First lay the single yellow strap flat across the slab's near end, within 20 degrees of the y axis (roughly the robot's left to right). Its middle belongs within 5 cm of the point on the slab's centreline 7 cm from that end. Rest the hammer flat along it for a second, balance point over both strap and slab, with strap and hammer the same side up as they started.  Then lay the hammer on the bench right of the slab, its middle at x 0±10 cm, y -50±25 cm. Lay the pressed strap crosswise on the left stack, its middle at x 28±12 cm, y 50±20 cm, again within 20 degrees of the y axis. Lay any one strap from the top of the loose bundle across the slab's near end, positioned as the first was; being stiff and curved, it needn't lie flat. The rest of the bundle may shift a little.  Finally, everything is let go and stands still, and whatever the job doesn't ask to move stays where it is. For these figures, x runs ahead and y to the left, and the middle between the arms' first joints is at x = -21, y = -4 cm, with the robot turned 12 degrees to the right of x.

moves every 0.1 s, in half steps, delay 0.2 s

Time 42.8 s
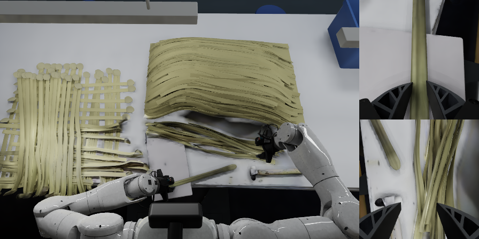C566 R595763324475597504517500598049e620678247 L493794291550586514527500404028e388714255

L470410531503492500490
L449412546503486500490
L435416554503482500490e459416490
L431418551503482500490e459406487
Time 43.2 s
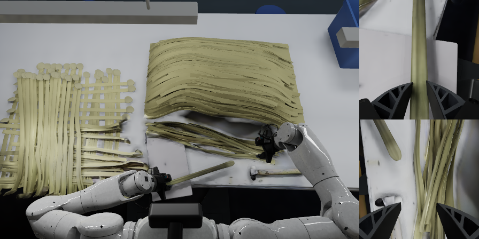C566 R595763324475597504517500598049e620678247 L487780294547587515532499405028e384706254

L424420552506488501490
L419424545506494501490
L409430535504500502490
L406434530504506502490
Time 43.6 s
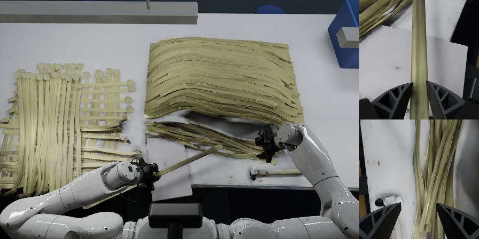C566 R595763324475597504517500598049e620678247 L473765302546587518540498408028e377688249

L399438527505506504490
L398438529505504504490
L398438526505504504490
L399438527504506502490
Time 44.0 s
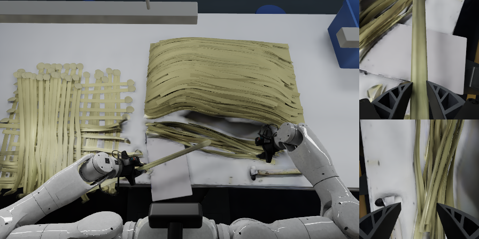C566 R595763324475597504517500598049e620678247 L455753306548586516535498406028e375669239

L398440526502506503490
L401438526502506503490
L413444523504504502490
L425452522504504502490
